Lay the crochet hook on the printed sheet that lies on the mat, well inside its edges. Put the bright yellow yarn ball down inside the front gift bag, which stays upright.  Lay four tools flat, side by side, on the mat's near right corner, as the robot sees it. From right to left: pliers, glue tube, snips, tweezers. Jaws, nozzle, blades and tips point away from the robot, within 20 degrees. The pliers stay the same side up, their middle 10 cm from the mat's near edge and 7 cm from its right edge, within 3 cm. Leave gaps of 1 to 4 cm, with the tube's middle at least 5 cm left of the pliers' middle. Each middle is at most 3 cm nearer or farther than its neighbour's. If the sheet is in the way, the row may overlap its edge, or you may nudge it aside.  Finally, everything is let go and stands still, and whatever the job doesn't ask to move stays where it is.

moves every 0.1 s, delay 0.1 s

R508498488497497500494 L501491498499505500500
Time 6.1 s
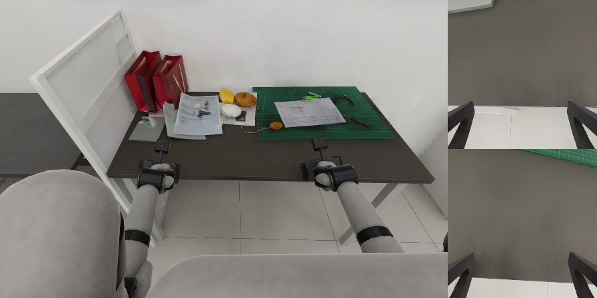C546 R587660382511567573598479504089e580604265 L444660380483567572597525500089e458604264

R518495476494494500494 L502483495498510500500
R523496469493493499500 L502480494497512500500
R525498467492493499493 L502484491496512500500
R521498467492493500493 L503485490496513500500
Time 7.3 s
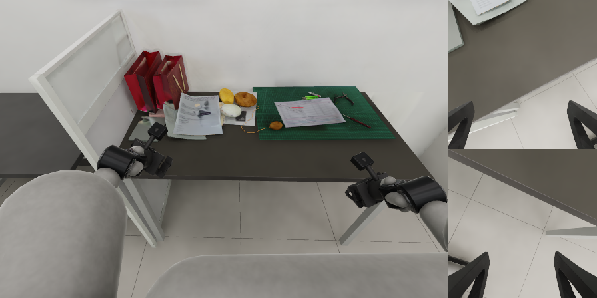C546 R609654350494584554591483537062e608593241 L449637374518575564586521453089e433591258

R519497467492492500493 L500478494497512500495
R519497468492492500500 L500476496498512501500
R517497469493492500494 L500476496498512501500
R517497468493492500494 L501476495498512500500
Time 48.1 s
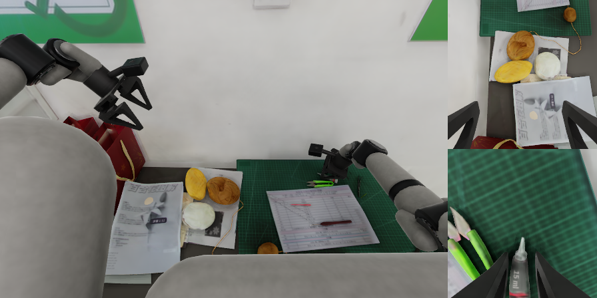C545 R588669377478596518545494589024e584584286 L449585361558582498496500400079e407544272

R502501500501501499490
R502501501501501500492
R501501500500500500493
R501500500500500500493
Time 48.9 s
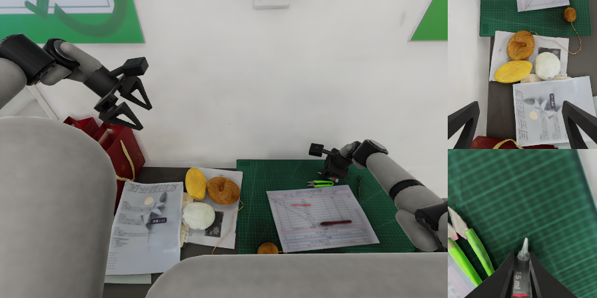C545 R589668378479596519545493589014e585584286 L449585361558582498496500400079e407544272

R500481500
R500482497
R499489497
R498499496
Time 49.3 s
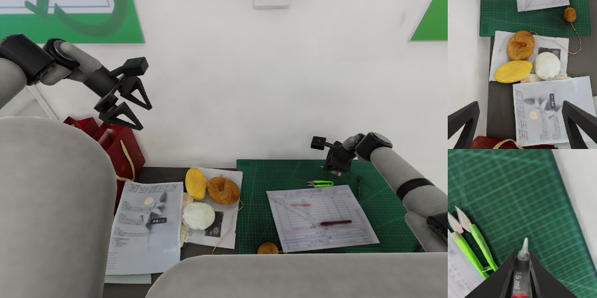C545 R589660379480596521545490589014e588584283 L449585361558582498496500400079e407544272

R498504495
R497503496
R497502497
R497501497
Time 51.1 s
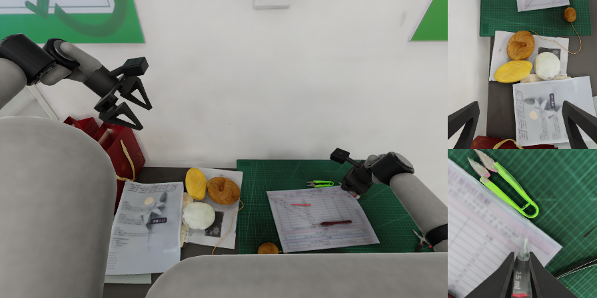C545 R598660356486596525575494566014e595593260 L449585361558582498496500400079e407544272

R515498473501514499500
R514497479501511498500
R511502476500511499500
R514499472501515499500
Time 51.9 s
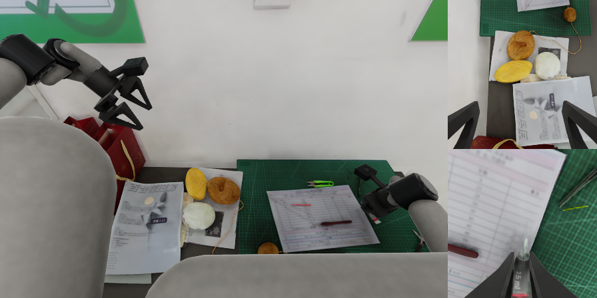C545 R607660337495596528593494537014e592599243 L449585361558582498496500400079e407544272

R511500477500511499500
R513498472501515500500
R513498478501512499500
R510501476500511499500
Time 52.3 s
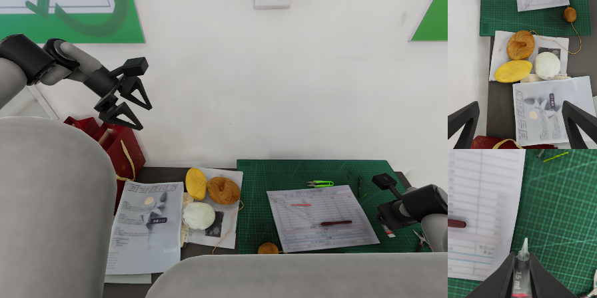C545 R613659326501596528598493519014e588601236 L449585361558582498496500400079e407544272

R512499474500514499500
R514498478501512499500
R510505482500509499500
R509508484500508499500
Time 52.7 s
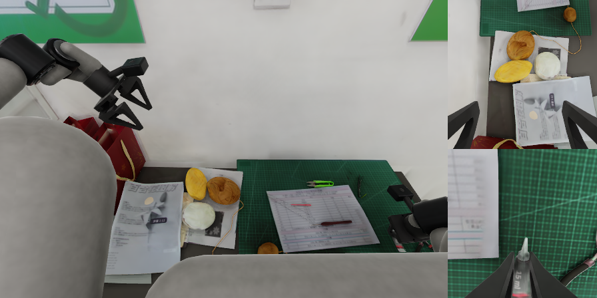C545 R616660317505596527600494504014e583604231 L449585361558582498496500400079e407544272

R510508485500508499500
R508506489501506498500
R506507494501503498500
R504508498
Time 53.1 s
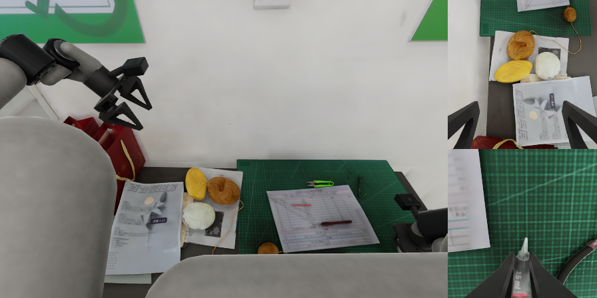C545 R618663313507596527600495495014e578606228 L449585361558582498496500400079e407544272

R505507499
R505506500
R505506500500501498500
R504506500
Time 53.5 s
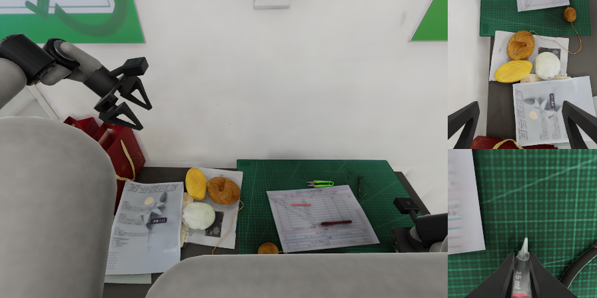C545 R619666312507596527600495494014e576606228 L449585361558582498496500400079e407544272

R503505501
R504502502500500498514e493503503
R505500501500500498514e494503503
R502500501501500499510
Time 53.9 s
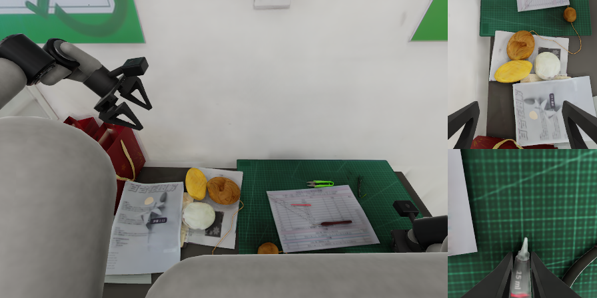C545 R620668311509596526600493493021e575607229 L449585361558582498496500400079e407544272

hold
R500499502
R501498502
R501498502
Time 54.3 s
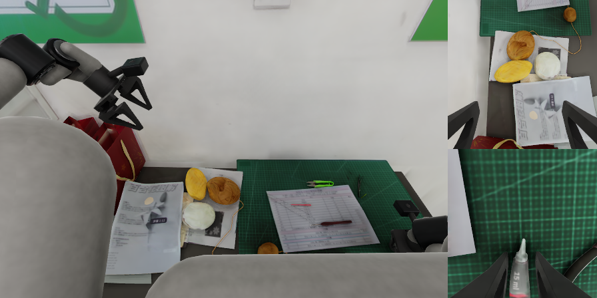C545 R620668311509596527600493493026e574608229 L449585361558582498496500400079e407544272

R501499502
hold
hold
R500485501
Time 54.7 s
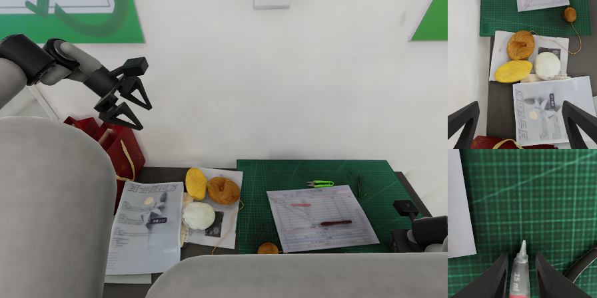C545 R620668312509596528600493493026e574607229 L449585361558582498496500400079e407544272

R500471501499499500500
R496469510498492499500
R493476518498485497500
R488487523498481498500
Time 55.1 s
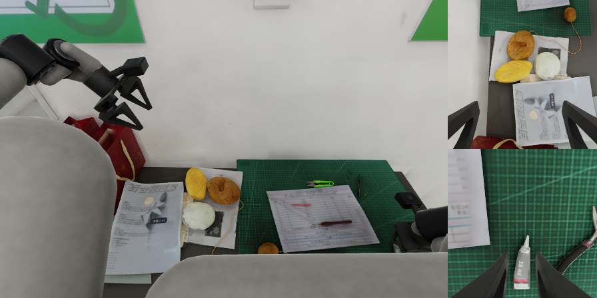C545 R618660314507596527600493501026e580605229 L449585361558582498496500400079e407544272

R488493524498480498500
R488495525497480498500
R488496524497481498500
R489495525498481498505
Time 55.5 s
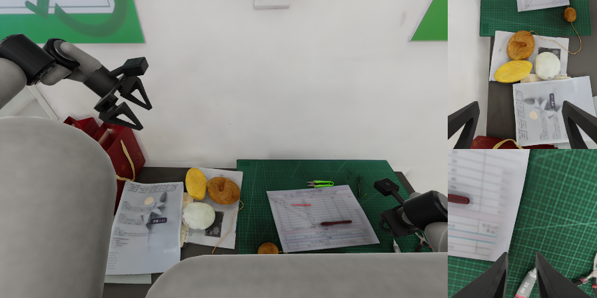C545 R612658323502597524596491528026e590599233 L449585361558582498496500400079e407544272

R488496524498481499505
R488496524497481499500
R488495524497481498500
R490494526498481498500
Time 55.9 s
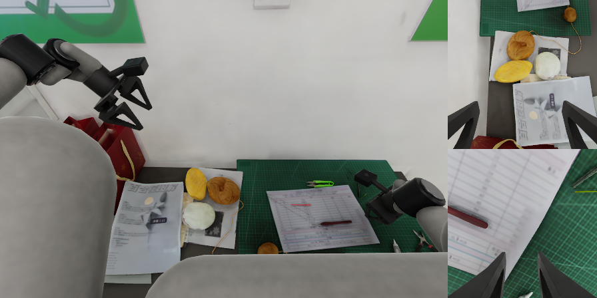C545 R605657333497598521584491554030e598594240 L449585361558582498496500400079e407544272

R490494525498481498500
R491495525498481498500
R491494526498481498500
R492493526498482497505
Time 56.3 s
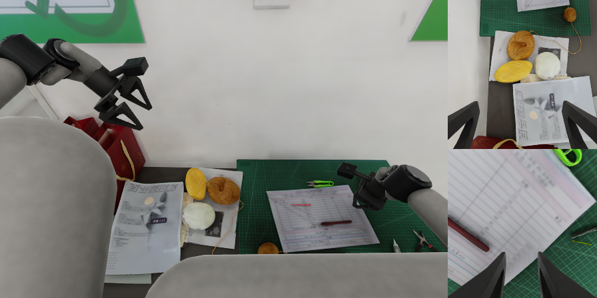C545 R599657342493599516565493575030e603588250 L449585361558582498496500400079e407544272

R491492526498482497505
R490493527498481498500
R491493527498482498500
R488493527499482499500
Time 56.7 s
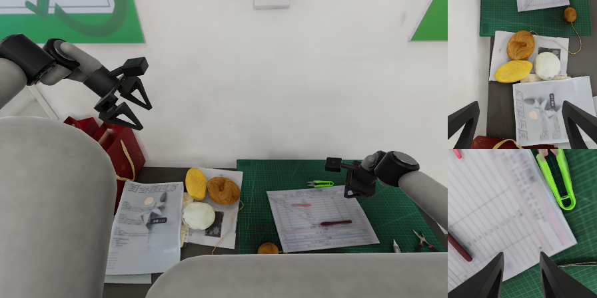C545 R595656351492599509542495591034e604583260 L449585361558582498496500400079e407544272

R486493527499481499500
R489494525498483498500
R490494522499486499500
R492494519499489500500
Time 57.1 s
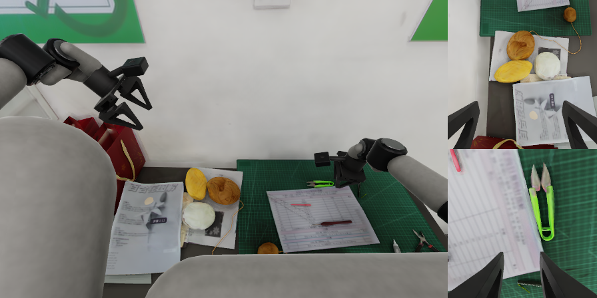C545 R590655360492600504518497598034e601580270 L449585361558582498496500400079e407544272

R496497510499494500500
R497498508499496499505
R497499507499495499505
R495498508499494500500
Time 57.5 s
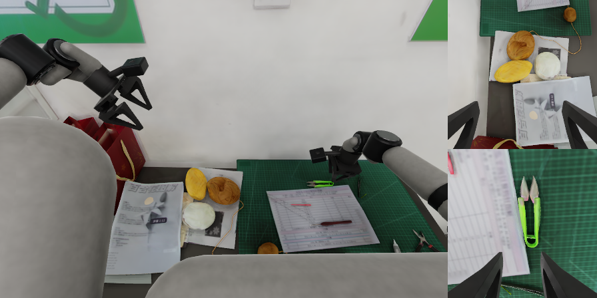C545 R588654365492600502508498600037e599579275 L449585361558582498496500400079e407544272

R496497509500494500500e498491511
R497497508500495499500e498491511
R497497508500496500500
R497496509501496500500
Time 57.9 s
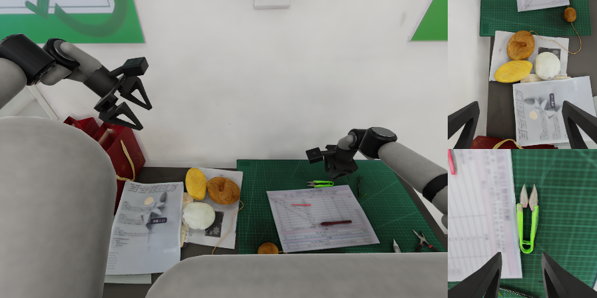C545 R586654367493600499499501600038e598577279 L449585361558582498496500400079e407544272

R498498506
R499499503
hold
hold
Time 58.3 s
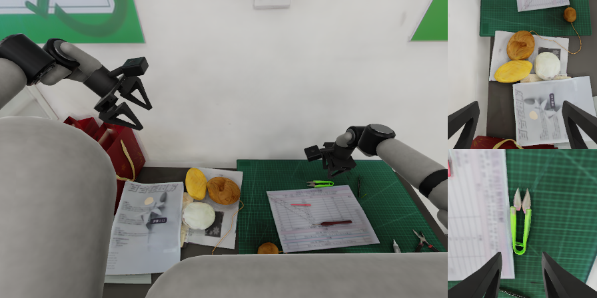C545 R585654368493600500496500600038e596577281 L449585361558582498496500400079e407544272

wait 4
R500513500
R499526500
R496532499
R494530498
R495518499
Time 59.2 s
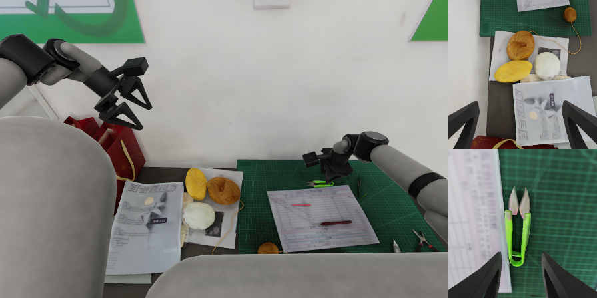C545 R586663369494600500496500600038e593579283 L449585361558582498496500400079e407544272

R497509500
R499506501
R499506502
R499506502
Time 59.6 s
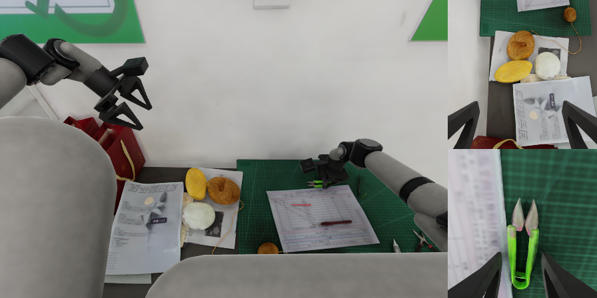C545 R585668368494600499496500600038e590580284 L449585361558582498496500400079e407544272

R499502502500500501495
R499501501500500501495
R500500500500500500490
R500501499500501500490
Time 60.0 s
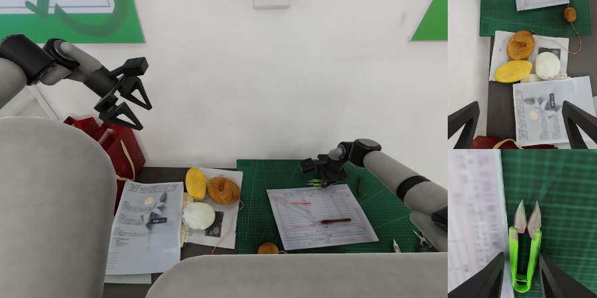C545 R585668369493600500496500600032e589580285 L449585361558582498496500400079e407544272

R500500499500501500490
R500501499500500500490
R499501499500500500495
R500501499500501500495
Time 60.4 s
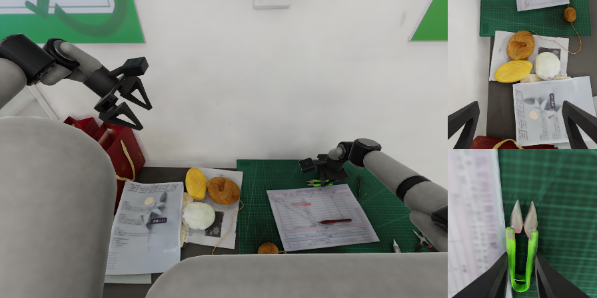C545 R585668369493600500495500600025e589580285 L449585361558582498496500400079e407544272

R501493499500501500495
R500486499500500500505
R501480500
R502480499
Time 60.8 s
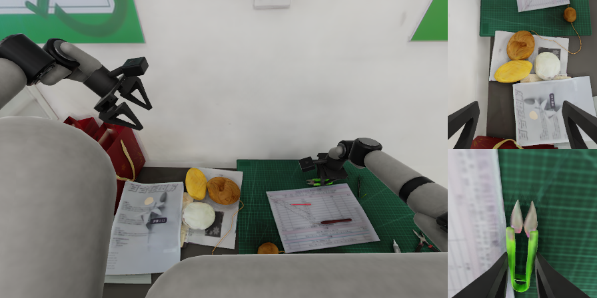C545 R584666369493600501496499600025e591580284 L449585361558582498496500400079e407544272

R501487499
R500495499
R499499499
hold
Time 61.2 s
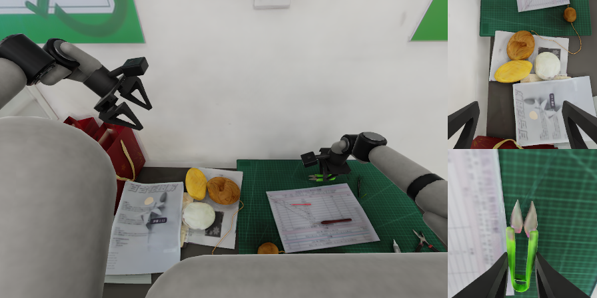C545 R585661370494600502495498600025e593579282 L449585361558582498496500400079e407544272

R498498499
R498498499
hold
hold
hold
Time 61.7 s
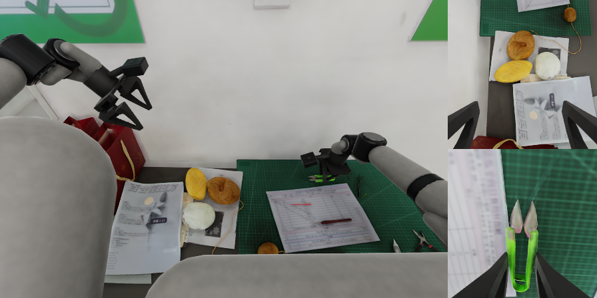C545 R584661369493600501496499600025e594579282 L449585361558582498496500400079e407544272

R504499489500508501500
R508499479500516501500
R512502471500518501500
R513504469500518501500
R514502470501519500500
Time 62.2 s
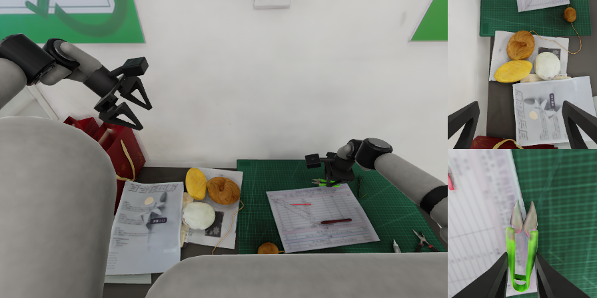C545 R586660361491600502517499599025e598581274 L449585361558582498496500400079e407544272

R511500474502519500500
R511499474502518500500
R512501472501518501500
R511501472501518501500
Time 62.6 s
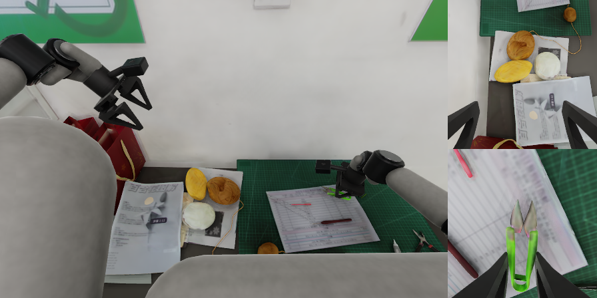C545 R591660350491599506543498590025e603582263 L449585361558582498496500400079e407544272

R511501472501518500500
R509501472501518500500
R510502472501519500500
R510502472501518500500
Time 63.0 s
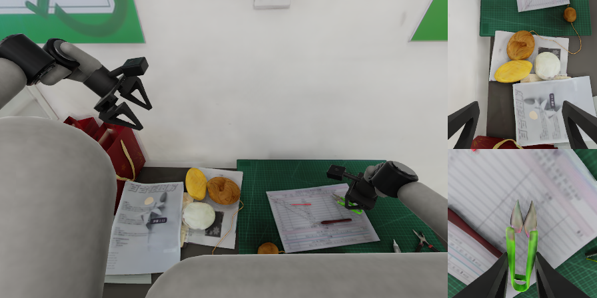C545 R595659339492599509565498576025e605585253 L449585361558582498496500400079e407544272

R509502472501518501500
R508501472501518501500
R508501472501519501500
R507502472501519501500
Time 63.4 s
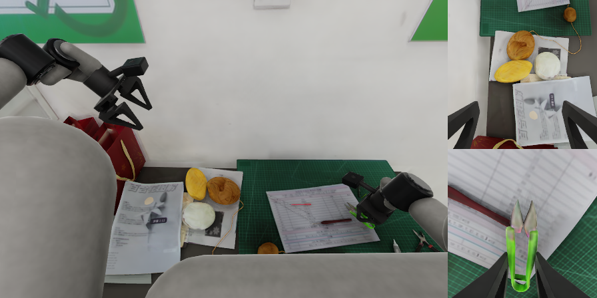C545 R599658328495599512583498556025e602590243 L449585361558582498496500400079e407544272

R508502473501519501500
R508501473501519501500
R508500473502519501500
R509500473502519501500
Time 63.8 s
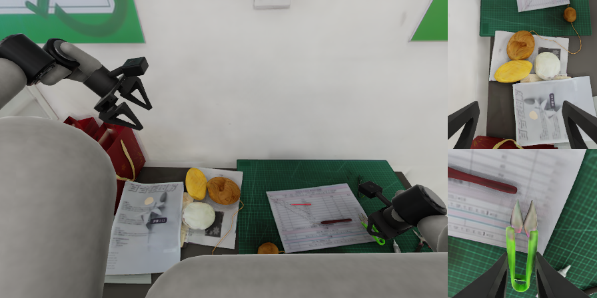C545 R603658318497599515595498532025e596595233 L449585361558582498496500400079e407544272

R509501472501519501500
R509505475501517500500
R508508480501514499500
R508509484500512499500
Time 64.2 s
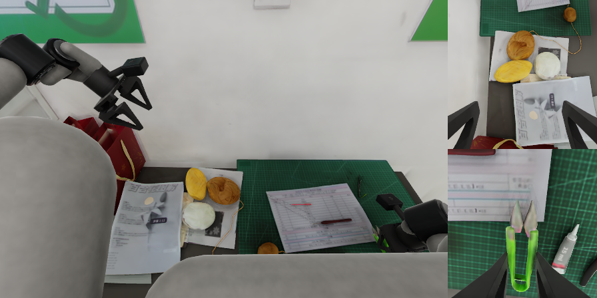C545 R605659308498599517600501508025e587600226 L449585361558582498496500400079e407544272

R507504491500507499500
R506505496501503498500
R506507498501502498500
R505509498
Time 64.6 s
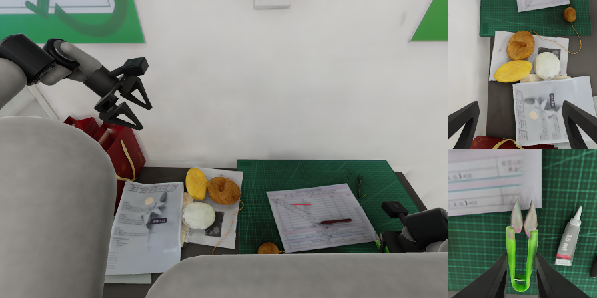C545 R606662305498598518600502500025e582603224 L449585361558582498496500400079e407544272

R505508498
R506507499
R505507499500501497500
R504508498
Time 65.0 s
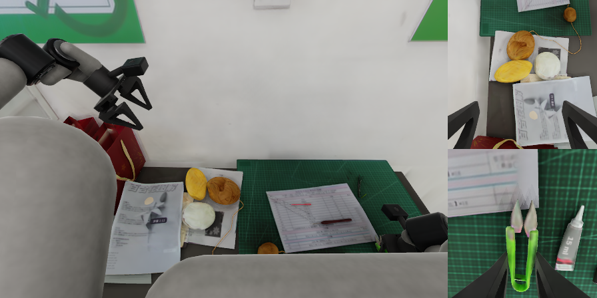C545 R607665304499598518600501499025e580604223 L449585361558582498496500400079e407544272

R503504500500501498514
R504501500500501498514
R505500500500501498510
R505500499
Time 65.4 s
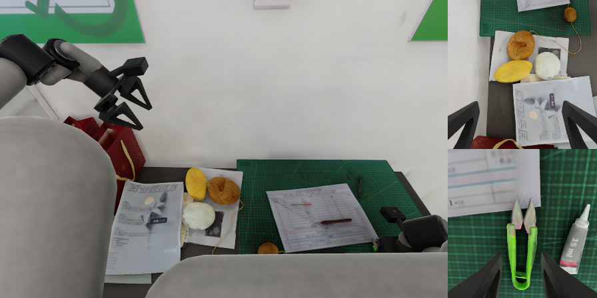C545 R606667304499598518600501498037e579604224 L449585361558582498496500400079e407544272

R505500499
R504499500
R503499500
R502499500
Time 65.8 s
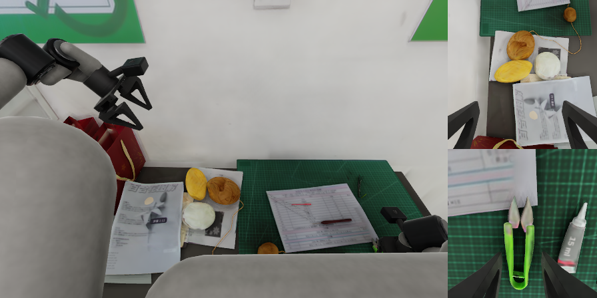C545 R607667304500598517600500497038e579604223 L449585361558582498496500400079e407544272

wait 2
R500486501
R500471502
R502471517503502500500
R503480530505504499500
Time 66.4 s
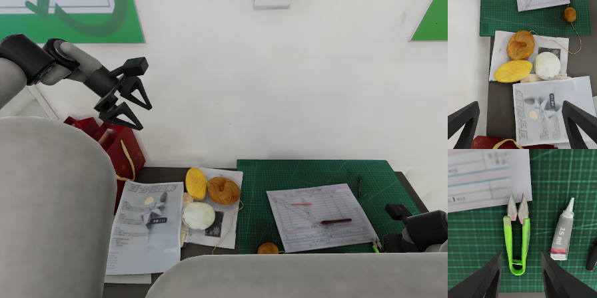C545 R608660304502598518600498496038e581603224 L449585361558582498496500400079e407544272

R500489529505505500500
R501491529505506500500
R503495534505507499500
R502497539506508500500 L499503500
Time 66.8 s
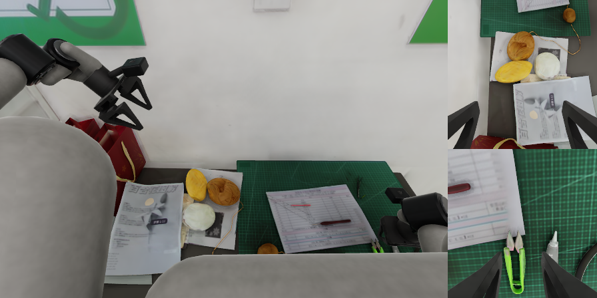C545 R610658316505597524599497489038e579606233 L449585361558582498495500400079e407544272

R500497527505505500500 L500503500
R502497527505504499495
R502499531505506499495
R501498540506507500500
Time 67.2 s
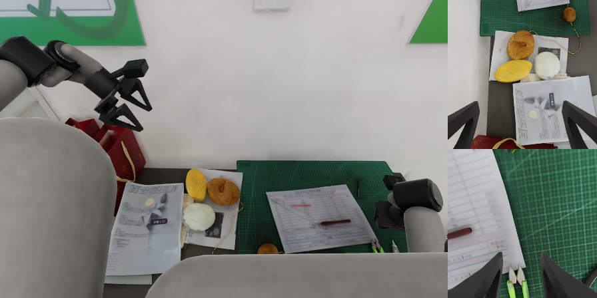C545 R611658327509595529598497479035e573609244 L449586361557582498496500400079e407545272

R499495529505504500500
R500496528505504500500
R503498531505506499500
R501498537506506500500
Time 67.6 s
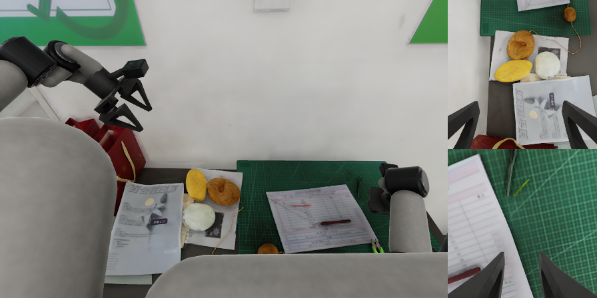C545 R612658339513593534596497472033e566609255 L449586361557582498496500400079e407545272

R500494528505504500500
R502496521504504500500
R503498519503504499500
R501499518503503500500
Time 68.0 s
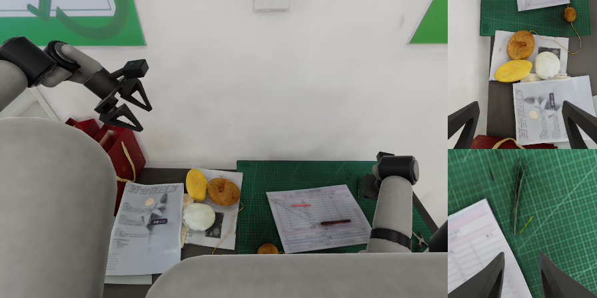C545 R613657349516591539594498465033e560607266 L449586361557582498496500400079e407545272

R499497518503502500500
R502496514503502499500e489493515
R500498511502502500500
R498499510
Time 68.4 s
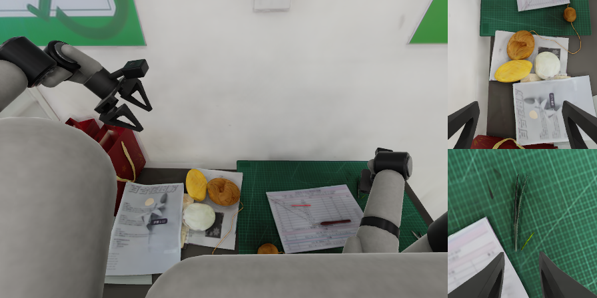C545 R614657354519589541592497462033e556605271 L449586361557582498496500400079e407545272

R499498510502501501500
R501497510
R501498509502502500500
R499498507
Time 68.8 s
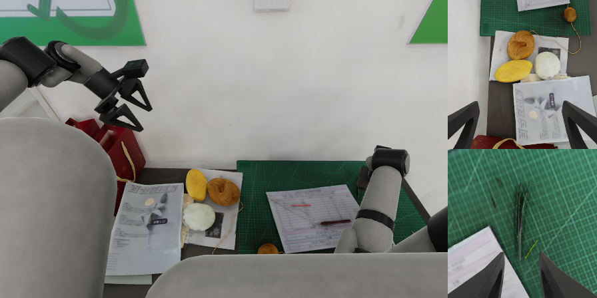C545 R614657357520589541592498460033e554604275 L449586361557582498496500400079e407545272

R499498504
R499499502
R499499502
R499499502
R499499502
hold
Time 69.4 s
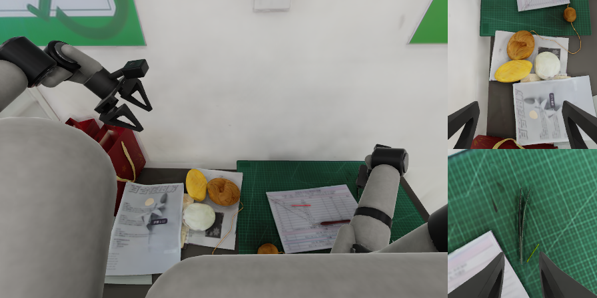C545 R614657358520588542591499459033e554603276 L449586361557582498496500400079e407545272

hold
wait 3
R503511505
R505522511
R504527512
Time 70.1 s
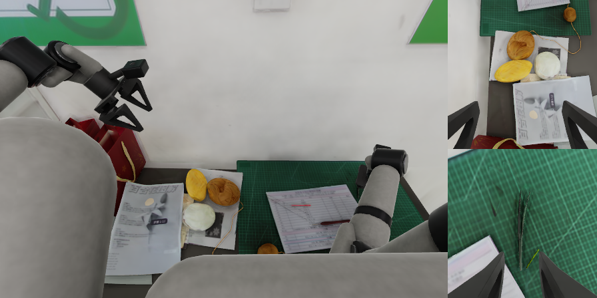C545 R616660360520588543591499459033e554602278 L449586361557582498496500400079e407545272

R503523514
R503510510
R502503507
R504501504
